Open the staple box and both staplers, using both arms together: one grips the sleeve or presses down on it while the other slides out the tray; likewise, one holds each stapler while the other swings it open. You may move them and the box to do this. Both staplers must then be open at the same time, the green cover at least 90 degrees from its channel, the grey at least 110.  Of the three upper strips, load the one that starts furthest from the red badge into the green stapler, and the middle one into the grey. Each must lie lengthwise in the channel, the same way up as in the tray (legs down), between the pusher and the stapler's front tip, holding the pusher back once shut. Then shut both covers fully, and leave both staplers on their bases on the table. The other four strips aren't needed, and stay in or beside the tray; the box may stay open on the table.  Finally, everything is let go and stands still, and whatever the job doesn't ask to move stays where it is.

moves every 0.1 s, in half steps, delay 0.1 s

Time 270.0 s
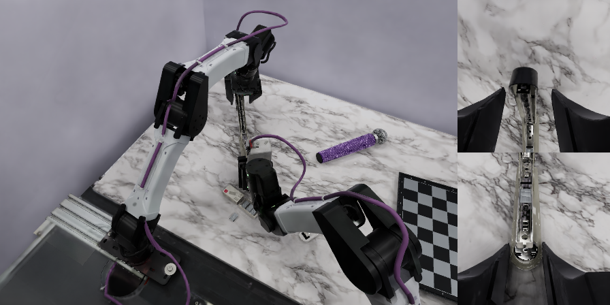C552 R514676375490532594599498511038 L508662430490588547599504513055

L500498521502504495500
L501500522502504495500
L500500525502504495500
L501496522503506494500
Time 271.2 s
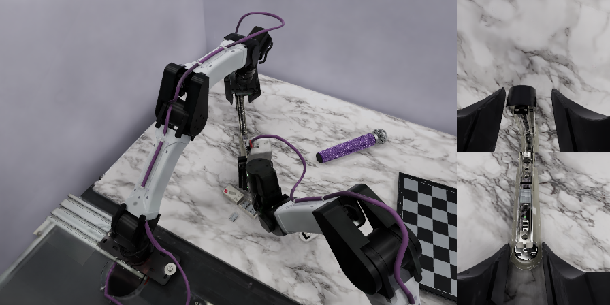C552 R514676375490532594599498511038 L508663434494587548599501511055

L502500495
L502500495
L502500495
hold
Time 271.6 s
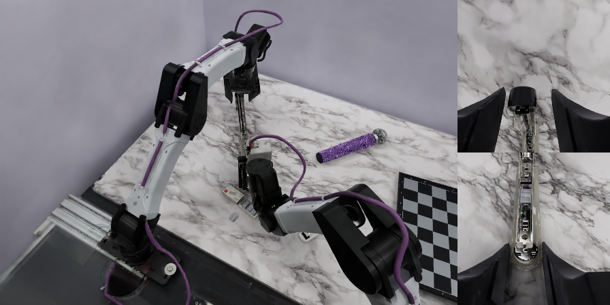C552 R514676375490532594599498511038 L508663434494588548599501510055

hold
hold
hold
hold
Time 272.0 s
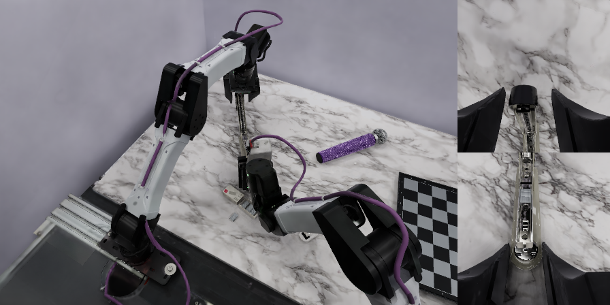C552 R514676375490532594599498511038 L507663434494588547599501510055

L498496501
L496492500503498501500
L495488498
L495486498504498500500
L493488499
L493488499
L493486499504498500494
L496484500504498500494
L496484500506498499488
L496482500506498499488
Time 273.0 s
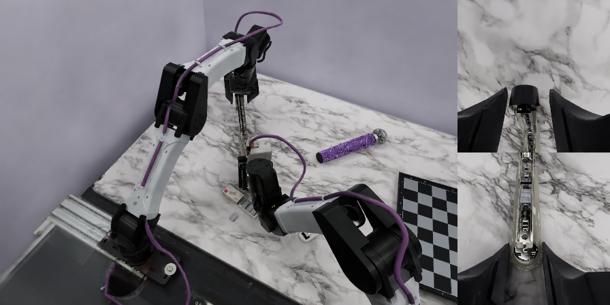C552 R514676375490532594599498511038 L507664433493588547599502510048

L497480502506498499488
L499476507508498498488
L502480508506498499488
L500492504503498501488
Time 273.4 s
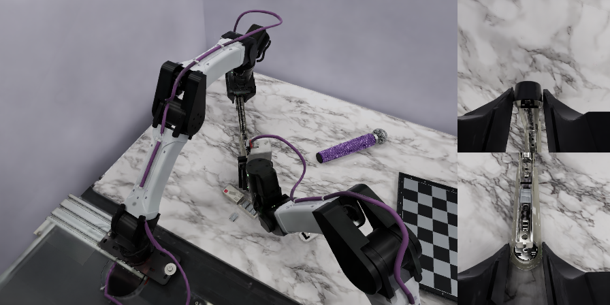C552 R514676375490532594599498511038 L507661433494587549599501511029

L500502500500500500488
L498504501498500501488
L498504501498500501494
L500504500498500501494
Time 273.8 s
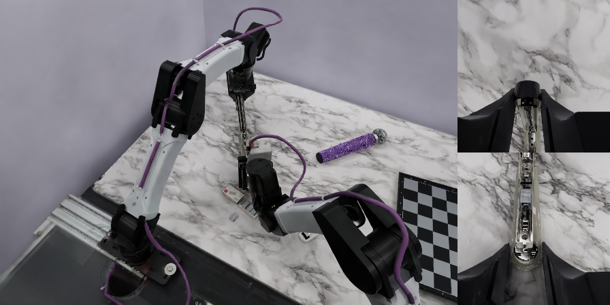C552 R514676375490532594599498511038 L507661433494587549599501511028

L502504499498500501494
L500502500498500501504
hold
hold
L501506502
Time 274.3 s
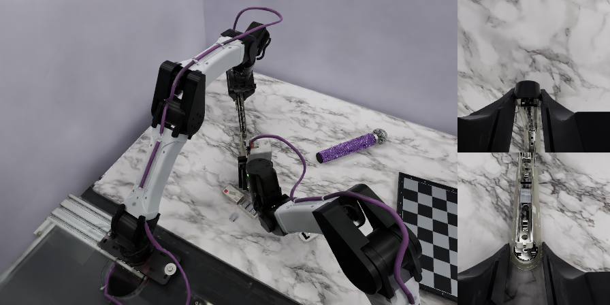C552 R514676375490532594599499511038 L507660433493587549599501511028

L504508503
L502510503
L502510503
L502510503
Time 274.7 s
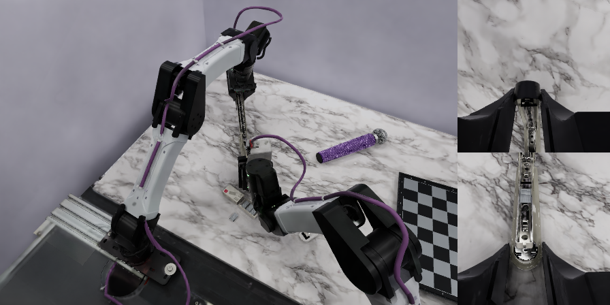C552 R514676375490532594599499511038 L507660433493587549599501511028

L502508503
L502508503
L502508503
L501506502
L501504502
L503498496
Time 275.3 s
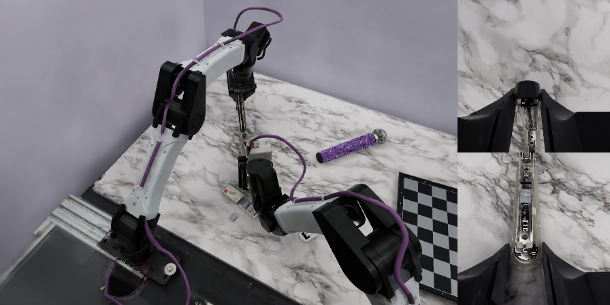C552 R514676375490532594599499511038 L507661433493587549599501511028

L502490492
L503478480495500498500
L500468472493500499500
L502458460490500499500
L504450450487500498500
L503446441485500497500
L504444434485500497500
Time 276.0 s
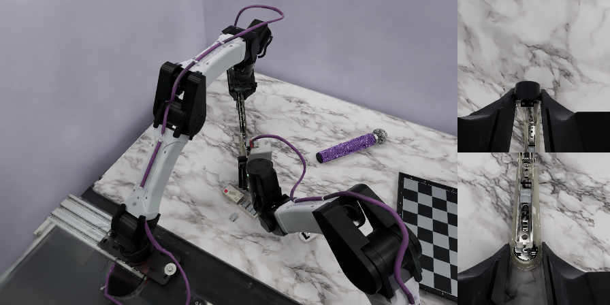C552 R514676375490532594599499511038 L507658431492588547599502512028

L506446425482502496500
L505448419482502496500
L508444408481502495500
L510442396478502494500
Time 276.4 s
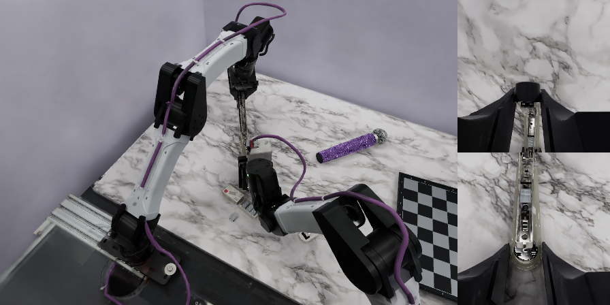C552 R514676375490532594599499511038 L507655429492589545599502513028

L510446387476502495500
L509454385474502494500
L507466386472502495500
L504474385472502495500
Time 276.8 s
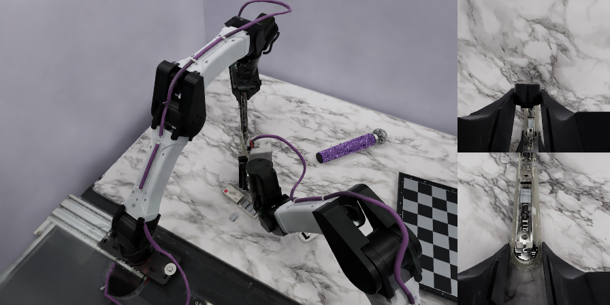C552 R514676375491532594599499510038 L509650421492590543599502513028

L505482382469504494500
L506490377468504495500
L506498377468504495500
L506506377465504495500
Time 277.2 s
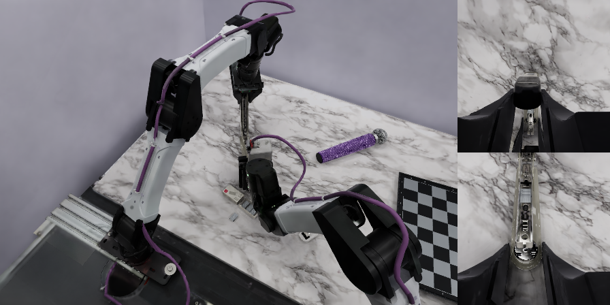C552 R514676375491532594599498510038 L510647413493591541599501514028

L507516374463504496500
L506524377461504497500
L506534377461504497500
L506544377459504496500
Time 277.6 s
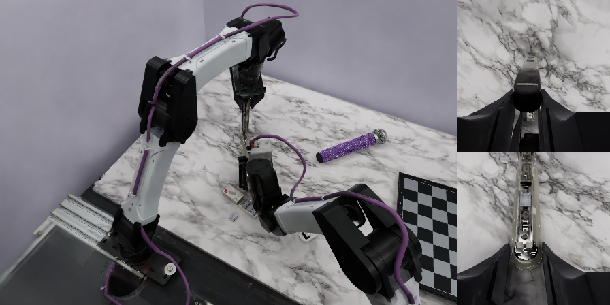C552 R514676375491532594599498510038 L511647407494592539599501513028

L507552379457504497500
L507560381457504497500
L505570387456502499500
L504578390456502499500
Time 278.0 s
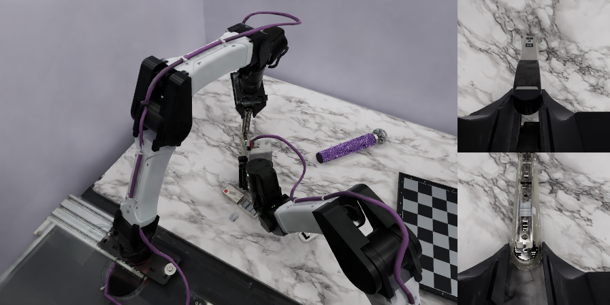C552 R514676375491532594599498510038 L512648397497594534599499512028

L501584401459500500500
L501588412462500501500
L501590428466498501500
L504582445474496499500
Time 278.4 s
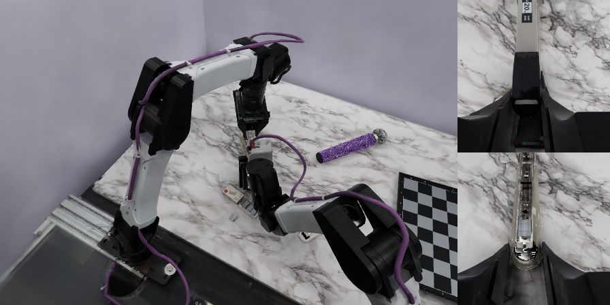C552 R514676375491532594599498510038 L513656385497598520600501509028

L501578461478494498500
L500576468483494498500
L499564478486494499500
L497558486488494500500
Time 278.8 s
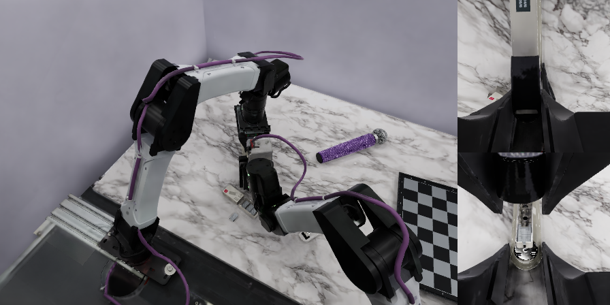C552 R514676375491532594599498511038 L514663379498599511600501508028

L498550492491494500500
L496548493493494499500
L497548495493494499500
L496544497495496498500
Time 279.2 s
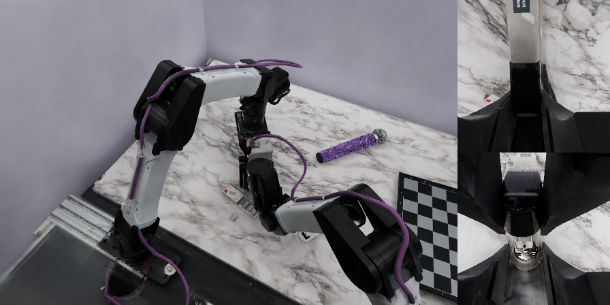C552 R515676375491532594599498511038 L514667377497600508600502509028

L495542498495496498500
L496540500496496497500
L497540502496496497500
L495534503
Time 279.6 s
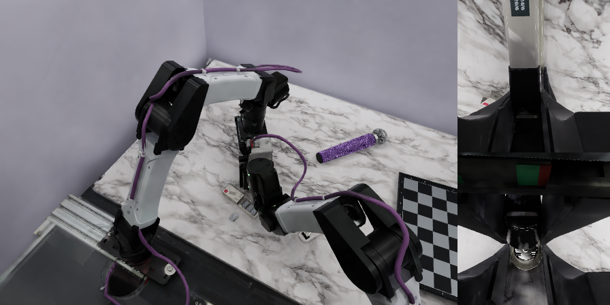C552 R515676375491532594599498511037 L514670377498600506600502509028

L495530503
L494526506
L494522506
L494520506
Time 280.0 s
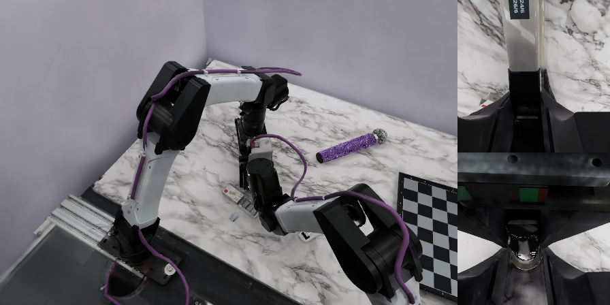C552 R515676375491532594599498511037 L514671376497600505600502509028

L494520506
L495518507
L495512507
L495508507
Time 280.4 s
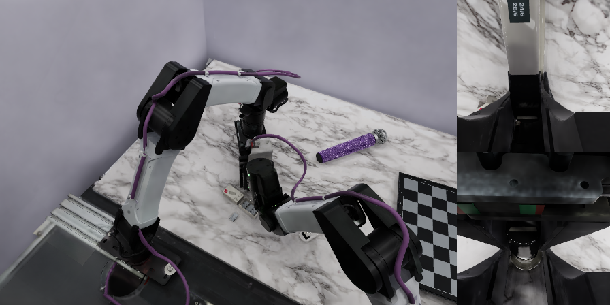C552 R515676375491532594599498511038 L514673376498600504599501510028

L495506507
L495506507
L495506507
L495506507
L495506507
L495506507
L495506507
L495506507
L495506507
L495506507501498502526
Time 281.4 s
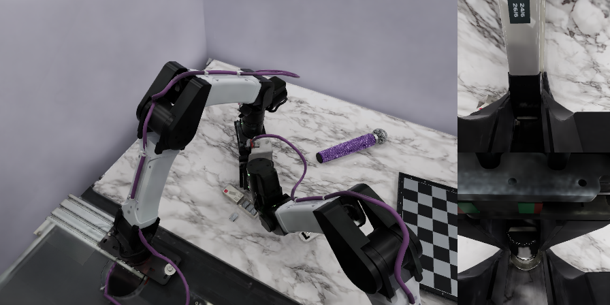C552 R515676375491532594599498511038 L514673376499600504599501510028

L495506507501498502526
L495506507501498502525
L495506507501498502525
L495506507504498503524
L494490510504498503524
L495476512504498503524
L494452515504498503524
L493430520504498503524
L493420520504498503524
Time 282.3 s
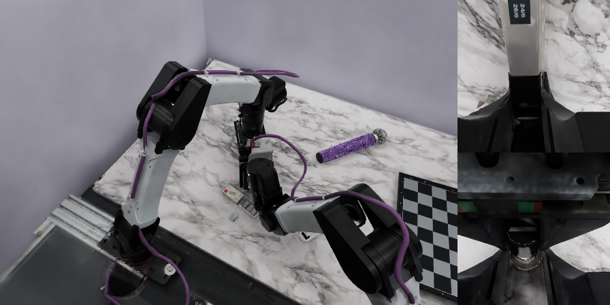C552 R514676375491532594599499510038 L514673376498600503599502510028

L494410522504498500524
R501508497495498496490 L495418519506498499524
R503518494493498495490 L497428515508500498524
R504530491491498492490 L498440513508500498524
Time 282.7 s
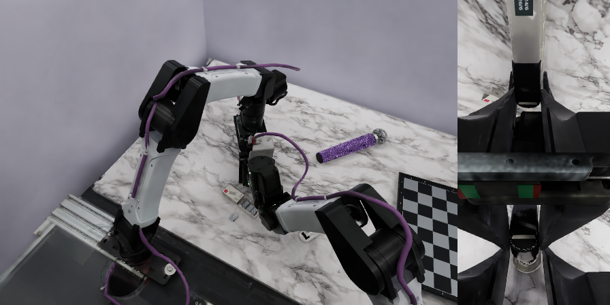C552 R514672377490527596599502510038 L513668377497600501599503511029

R506534490489500492490 L500444512508500498524
R506532490491500492490 L500444512508500498524
R506532490492500493490 L500444512508500498524
R506534490489498492490 L499448510508500498524
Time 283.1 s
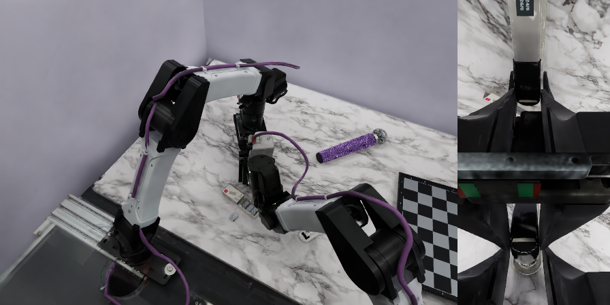C552 R513670378490526596599502510038 L513666378496600502599504511029

R507540484489498492490 L501456506505500497524
R506550483485498490490 L502466503505500497524
R508556482485498490490 L501472502504500495524
R509562479482498489490 L503478501504500495524
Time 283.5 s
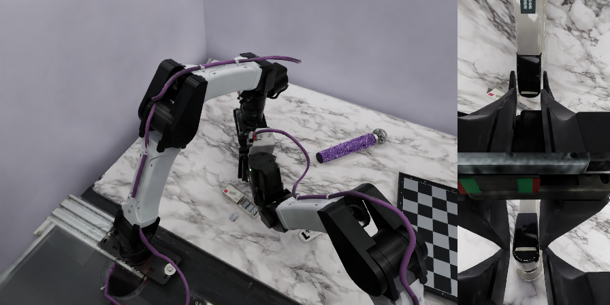C552 R513667378490523597599503510037 L513664379495600503599504511029

R509564479482498489490 L503480501504500495524
R509564479482498489490 L503482501504500495524
R509566479482498489490 L503484501503500496524
R508570477480498488490 L502488499503500496524
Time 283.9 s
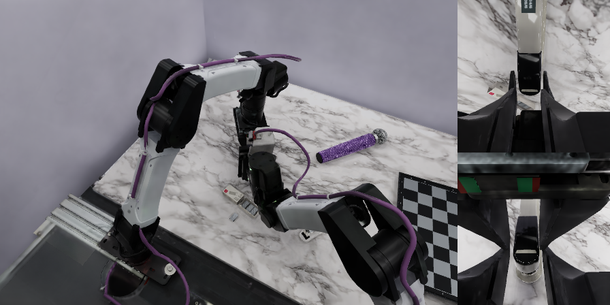C552 R513666379490522597599502510037 L513662379496600505599503511029

R509576474478498489490 L503494498501500497524
R509580474478498489490 L503498496499500498524
R510582474475498489490 L503502496499500498524
R510584474475498489490 L503504496497500499524
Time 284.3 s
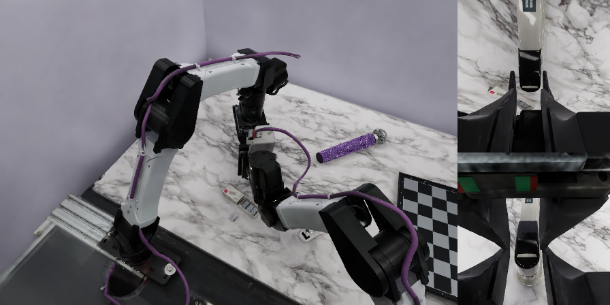C552 R513665379490521597599502510037 L513661380497600506599502511029

R510584474475498489490 L503504496497500499524
R510584474475498489490 L503504496497500499524
R510584474475498489490 L503504496497500499524
R510584474475498489490 L503504496497500499524
R509584472475498489490 L503504496497500499524
R510584474475498489490 L503504496497500499524
R510574474475498489490 L503504496497500499524
R509562474475498489490 L503504496499500498524
R510552476475498489490 L501504497499500498524
R508542477476498490490 L501504497500502500524
R507534480479498491490 L502504499500502500524
R505524481482498492490 L498504501501500502524
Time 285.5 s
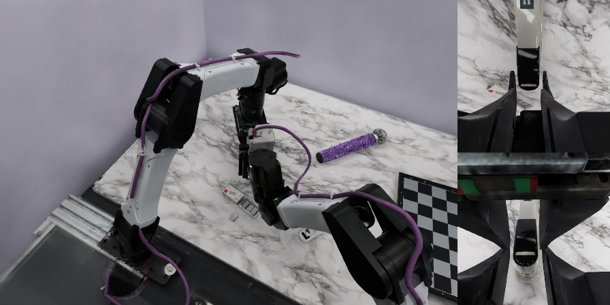C552 R514665378490524597600501510037 L513661379499600504599501511029

R504524482483498494535 L497506502502500503524
R503524480485498494535 L497506504502500503524
R503524480486498496533 L496506505503500505523
R494488494503500505500 L490516494496500509500
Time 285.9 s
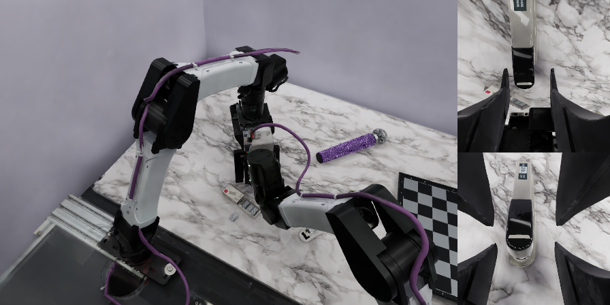C552 R517673373493539592599493511071 L515658382503599510599496511053

R487456505516500512500 L487528485490502510500
R483444507522500515500 L486532480488502511500
R483440498523500517500 L488530479487502510500
R484438488522500515500 L489530481487500510500
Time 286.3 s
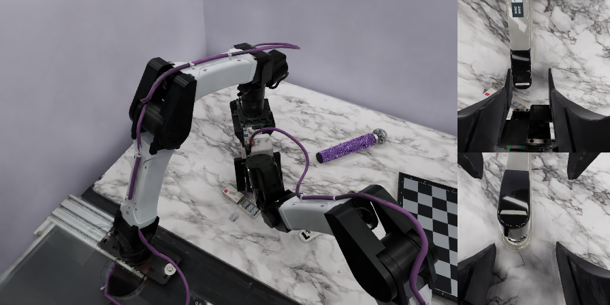C552 R517676370492541591599493511071 L515658382502599510599497511053

R486436476520500516500 L490528483489500509500
R489434472521500513500 L492522486491500508500
R490430471522502515500 L496510489495500503500
R493424476522502515500 L498502492
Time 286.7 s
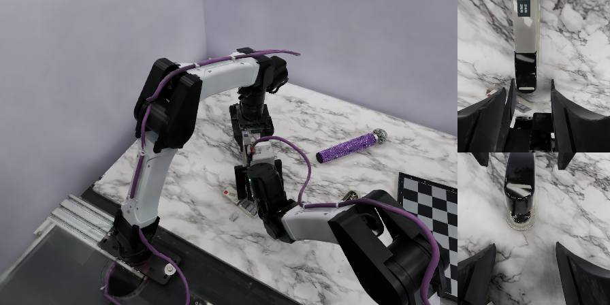C552 R517676362491543590599493513071 L513661380498600506599501512053

R492424491524504514500 L499500494
R493416495525504516500 L500498496
R494408497525506516500 L501498497
R492398498526506518500 L504494500
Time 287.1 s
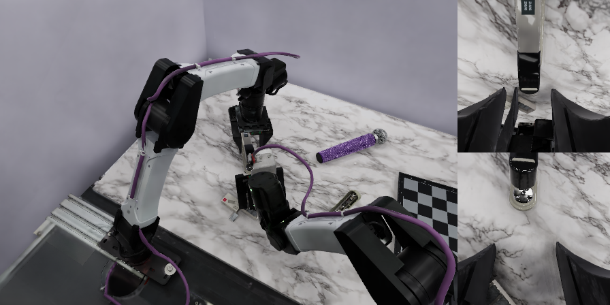C552 R518676357490544589599492514071 L513662380497600506599502512053

R490390503526506518500 L503494501
R489392518529506518500 L503494501
R490400526530508520500 L503494501
R492410530530508520500 L503494501
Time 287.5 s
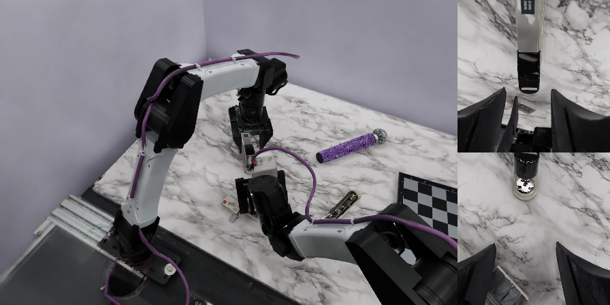C552 R518672354490545589599492515071 L513662380498600505599502512053

R492418530527508519500 L503494501
R491418528527506519500 L501494502
R490416531530506520500 L501496502
R488418532529506518500 L501496502
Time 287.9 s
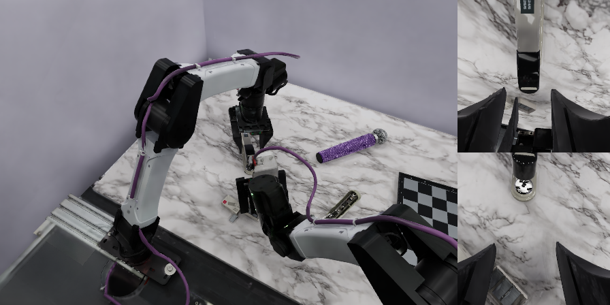C552 R518671353491544589599492514071 L513662380498600505599502512053

R489426529526506518500 L501496502
R489442525522504515500 L501496502
R488460520517502513500 L501496502
R488472516512500509500 L503496501
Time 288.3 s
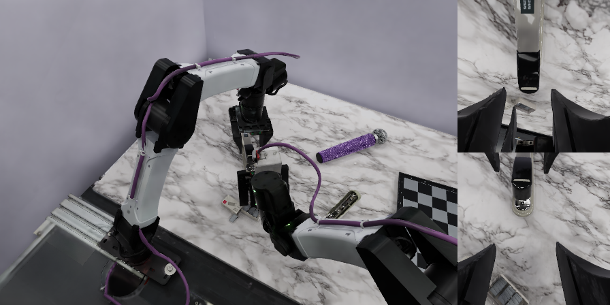C552 R518664356491536593599496511071 L513662380498600505599502512053

R490482510508498507500 L501496502
R492490507505498504500 L501496502
R496494505 L501496502
hold
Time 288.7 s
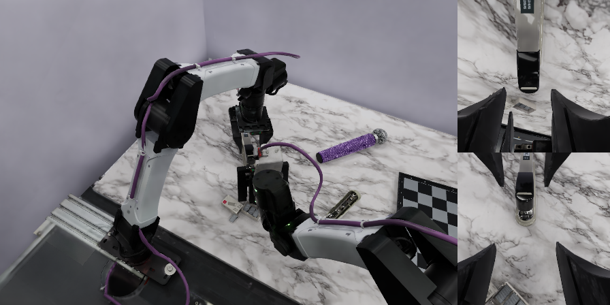C552 R517662357490532594599498511071 L513662380498600505599501512053

R497502499
R497504499
R497504499
R497504499
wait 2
R508492498497504502500
R514480497492508507500
R531478490483516510500
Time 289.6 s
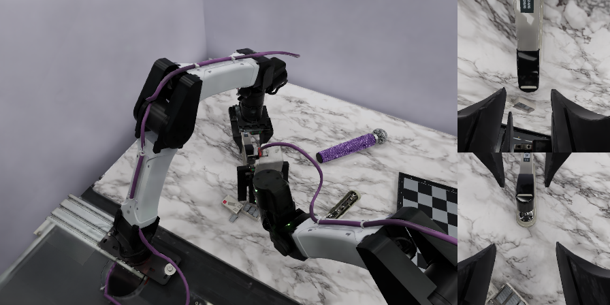C552 R517662357491534594600500510071 L513661380498600506599501512053

R542476485474522515500
R554480481466528517500
R569496480459534516500
R577510473453538515485
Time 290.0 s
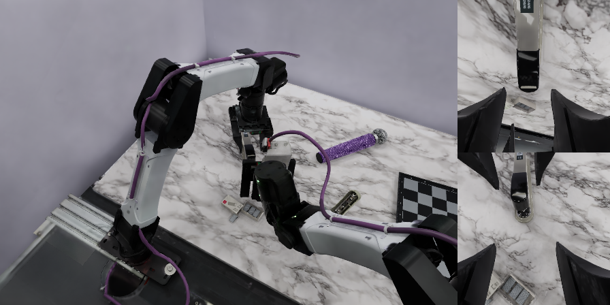C552 R522656355497544590599510499070 L513661380498600506599501512053

R579518465449538515485
R578516459447538516488
R576508455447538516500
R573500454450538517500
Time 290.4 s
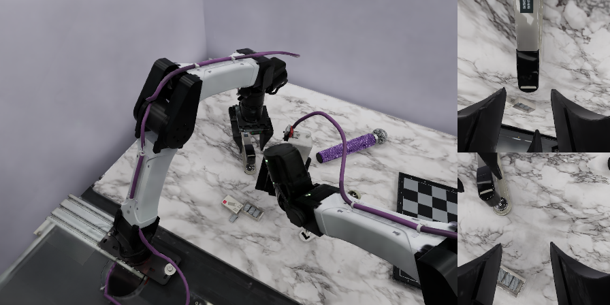C552 R531656353507562578596517478056 L513661380498600506599501512053

R572500453450536517500
R572502448448536518500 L505480493508506498500
R573502445446536519500 L509458483516510496500
R572500444446536519500 L515438469528518493500
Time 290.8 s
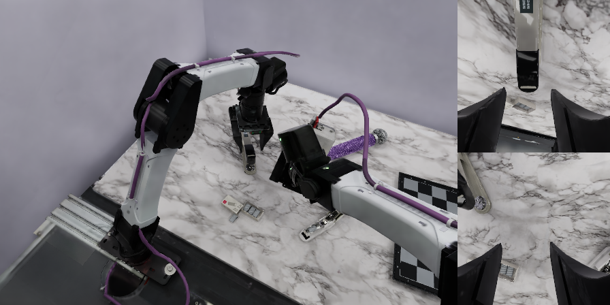C552 R539654350511575566590521461056 L513660379499600507599500511053

R569502443445534517500 L518426455537526493500
R567510439443534516500 L523434448542532493500
R566518438441532517500 L523448448543532494500
R566528433438532517500 L524470452545532495494
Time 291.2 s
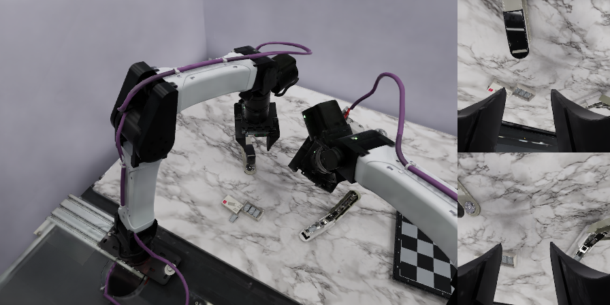C552 R549647348511587549578523441056 L518647367509596525600492494053

R565532431436532517500 L526482456545534495494
R562526431436532517500 L529490458546534492495
R560518432437532519500 L534490462548534487500
R557514431437532519500 L538496465547532482500
